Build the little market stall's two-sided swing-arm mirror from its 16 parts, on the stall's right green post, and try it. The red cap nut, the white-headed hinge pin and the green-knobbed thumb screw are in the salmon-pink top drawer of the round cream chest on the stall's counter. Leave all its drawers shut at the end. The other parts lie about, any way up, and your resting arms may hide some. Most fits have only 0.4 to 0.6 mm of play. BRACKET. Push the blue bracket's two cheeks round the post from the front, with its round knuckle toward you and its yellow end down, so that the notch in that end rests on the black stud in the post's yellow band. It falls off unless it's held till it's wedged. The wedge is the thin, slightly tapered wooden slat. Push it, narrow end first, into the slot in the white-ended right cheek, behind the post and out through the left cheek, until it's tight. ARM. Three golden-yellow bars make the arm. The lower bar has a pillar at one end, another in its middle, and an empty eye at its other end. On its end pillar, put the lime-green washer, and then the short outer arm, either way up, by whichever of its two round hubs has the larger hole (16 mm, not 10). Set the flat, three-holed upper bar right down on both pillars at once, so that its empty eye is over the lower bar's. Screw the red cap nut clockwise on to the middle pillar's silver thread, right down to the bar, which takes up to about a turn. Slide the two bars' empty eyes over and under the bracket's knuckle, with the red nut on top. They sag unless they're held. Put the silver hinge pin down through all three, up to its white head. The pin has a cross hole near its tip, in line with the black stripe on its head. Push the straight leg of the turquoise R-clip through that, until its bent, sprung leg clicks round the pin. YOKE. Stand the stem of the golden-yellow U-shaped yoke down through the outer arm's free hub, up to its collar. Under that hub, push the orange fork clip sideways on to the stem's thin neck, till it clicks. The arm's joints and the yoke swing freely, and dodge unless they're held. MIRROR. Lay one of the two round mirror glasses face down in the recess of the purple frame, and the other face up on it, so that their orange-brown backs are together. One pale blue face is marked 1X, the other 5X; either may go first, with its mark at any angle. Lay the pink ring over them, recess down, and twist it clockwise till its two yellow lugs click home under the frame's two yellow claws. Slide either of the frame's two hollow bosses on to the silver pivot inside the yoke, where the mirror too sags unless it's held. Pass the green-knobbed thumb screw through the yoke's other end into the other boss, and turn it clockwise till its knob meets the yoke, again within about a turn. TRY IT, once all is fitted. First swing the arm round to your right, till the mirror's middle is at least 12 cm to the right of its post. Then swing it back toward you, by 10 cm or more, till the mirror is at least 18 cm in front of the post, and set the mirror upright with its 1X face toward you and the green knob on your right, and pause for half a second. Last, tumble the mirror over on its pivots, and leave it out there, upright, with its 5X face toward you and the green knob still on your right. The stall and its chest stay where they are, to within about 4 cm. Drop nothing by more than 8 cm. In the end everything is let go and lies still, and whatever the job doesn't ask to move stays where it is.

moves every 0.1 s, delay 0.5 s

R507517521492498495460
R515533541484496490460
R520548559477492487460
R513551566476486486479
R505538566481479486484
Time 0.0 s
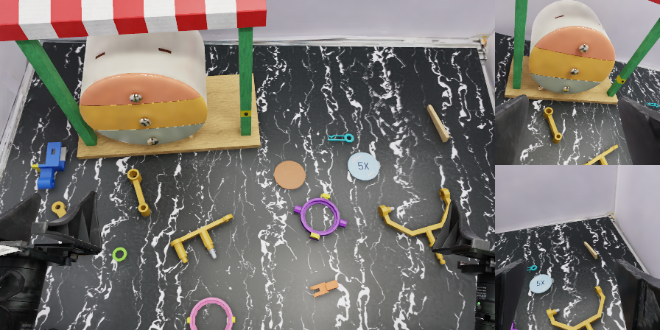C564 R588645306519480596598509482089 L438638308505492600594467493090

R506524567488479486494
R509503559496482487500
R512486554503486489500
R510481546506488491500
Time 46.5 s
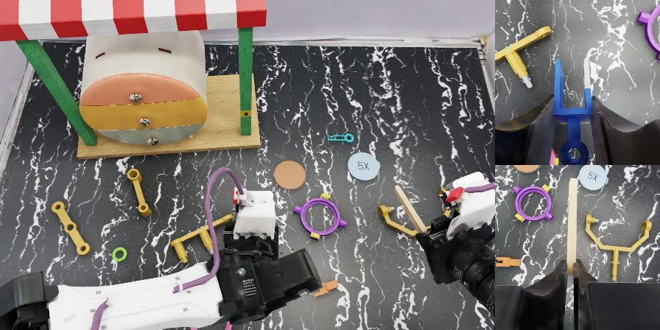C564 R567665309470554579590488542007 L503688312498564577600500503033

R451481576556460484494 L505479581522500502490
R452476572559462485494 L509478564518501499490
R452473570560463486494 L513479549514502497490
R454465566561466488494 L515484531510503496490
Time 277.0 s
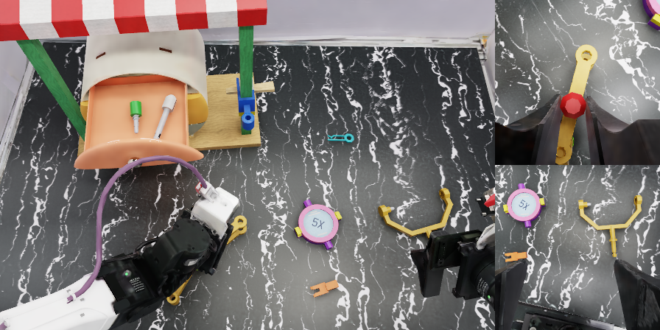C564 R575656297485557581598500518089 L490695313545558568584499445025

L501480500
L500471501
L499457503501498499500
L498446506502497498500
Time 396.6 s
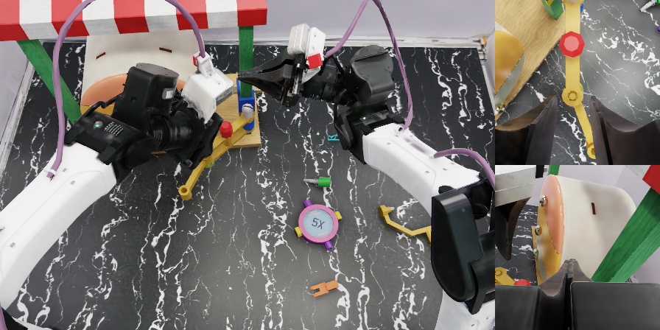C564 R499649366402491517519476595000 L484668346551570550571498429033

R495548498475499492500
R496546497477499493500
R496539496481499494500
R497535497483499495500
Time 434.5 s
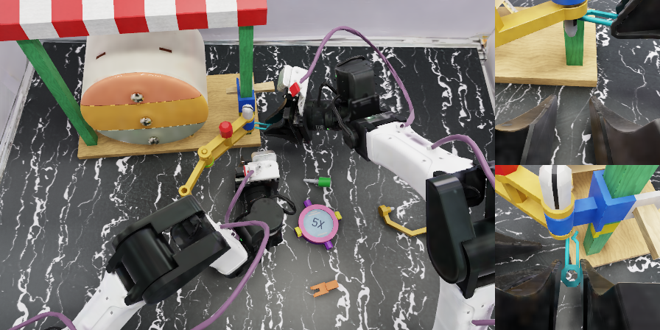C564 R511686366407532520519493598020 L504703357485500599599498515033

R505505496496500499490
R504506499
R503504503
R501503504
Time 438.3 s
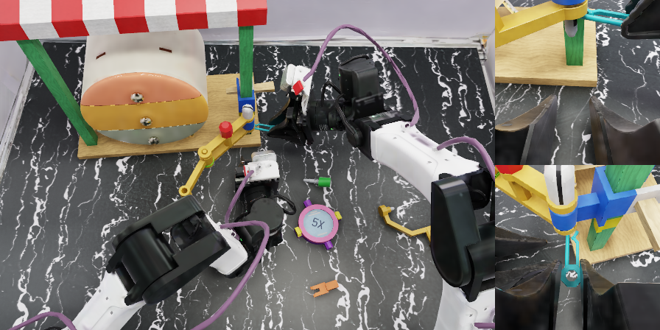C564 R512686365408533519519496598020 L504703357485500599599498515033

R498500499
R496500500
R495500500
R494500500
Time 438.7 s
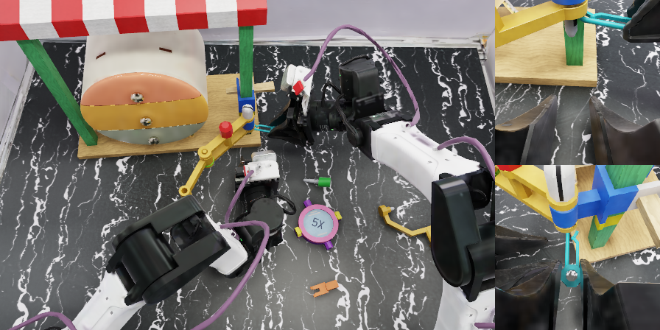C564 R513686365408534519519497598020 L504703357485500599599498515033

R494500500
R495500500
R496500500
R496499500
R496499500
R497499501
R497500501
R497499500
R497499500
R498499500
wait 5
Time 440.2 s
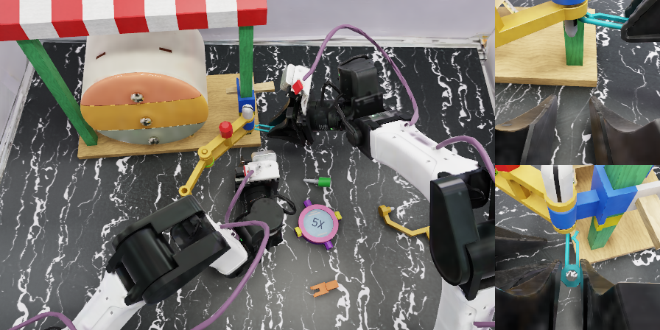C564 R512686365408533519519497598020 L504703357485500599599498515033

R500501498
R500502496
R500502496
R500502496
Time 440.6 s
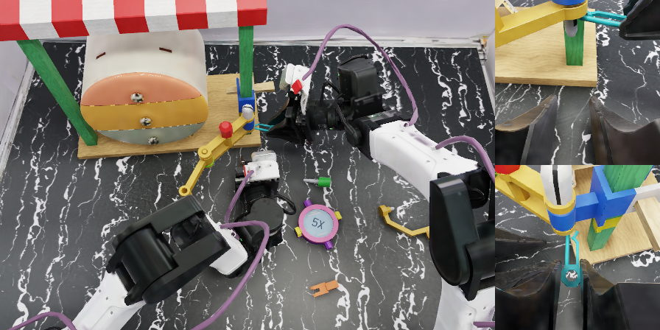C564 R512686366408533520520497598020 L504703357485500599599498515033

R501502496
R501503496
R501503495
R501503495
R501503495
R501502496
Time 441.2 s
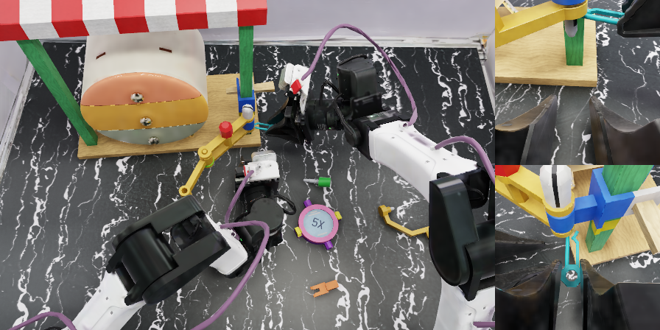C564 R512686366408533520520496598020 L504703357485500599599498515033

R501501496
R500499497
R500499497
R500498497
R500498497
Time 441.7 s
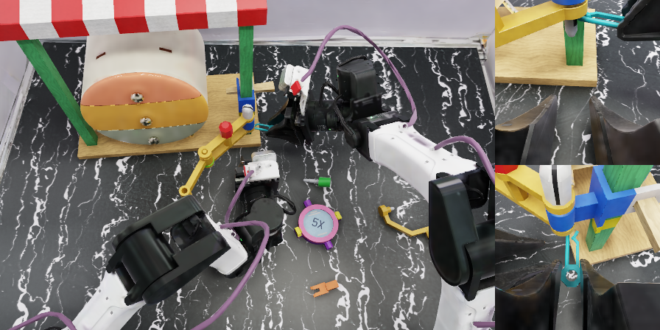C564 R512687366408533520520496598020 L504703357485500599599498515033

R500498497
R500498497
R500498497
R500498498
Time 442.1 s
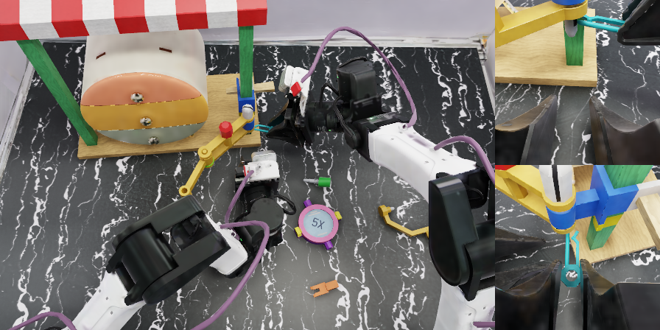C564 R512687365408534520520496598020 L504703357485500599599498515033

R500497498
R499497498
R499497498
R499497499
R499498499
R499498500
R499498501
R499498502
R500498504
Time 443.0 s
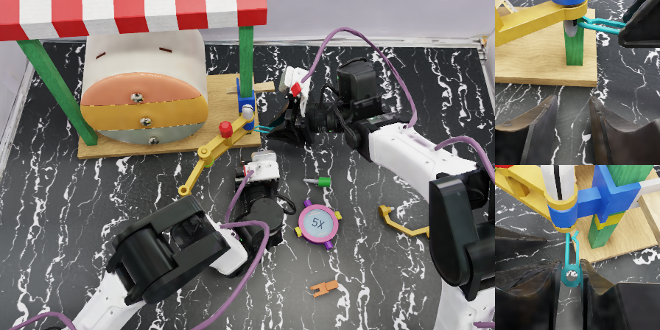C564 R512687365408534520520497598020 L504703357485500599599498515033

R501498505
R502499505
R502499505
R502499505
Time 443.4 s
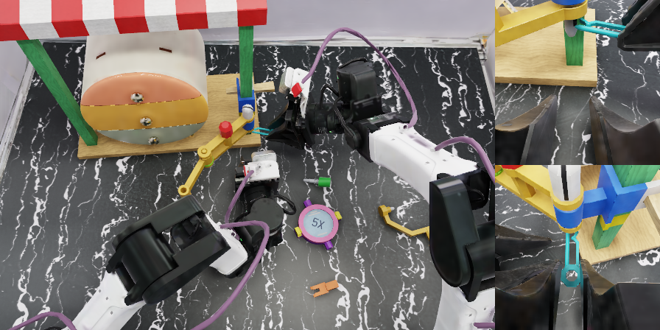C564 R512687364407533518518499598020 L504703357485500599599498515033

R502499505
R502499505
R501499505
R501499504
R501499504
R501499504
R501499504
R501499504
R500499504
R500499503
R501498503
R503498503
R503498503
R501498502
R501498501
R501498502
R501498502
R501498501
R501498501
R501498501
R501498501
R501498501
R501498501
R500498501
R501498501
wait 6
R500500500
R501501499
R502501499
R503501498
R503501498
R502503497
R499507492496498501490
R498508490495498501490
R497508488494498501490
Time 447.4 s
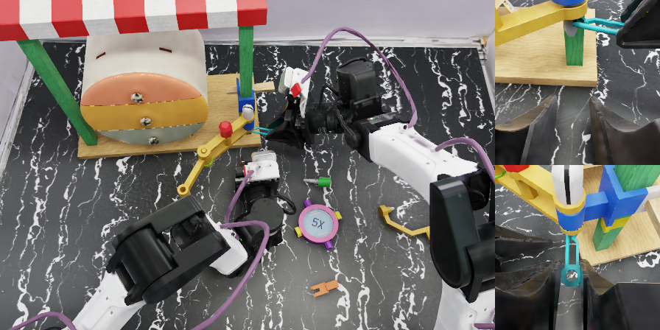C564 R512686364408533519519497598020 L504703357485500599599498515033

R497511487493497500490
R498512487492497500490
R498512488493498500490
R498511488493498500490
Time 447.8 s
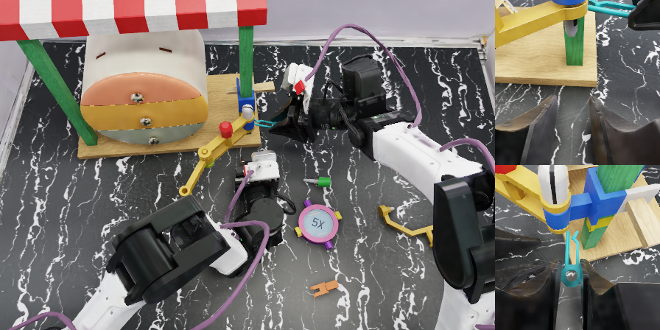C564 R513684367408532523521491597020 L504703357485500599599498515033

R498510489493498500490
R499506493495498500490
R499502498
hold
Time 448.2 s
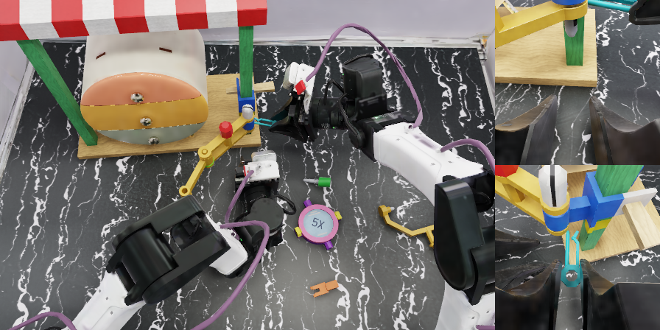C564 R513684366408532523521491597020 L504703357485500599599498515033

R499500502
R499500503
R499499503
R499499503
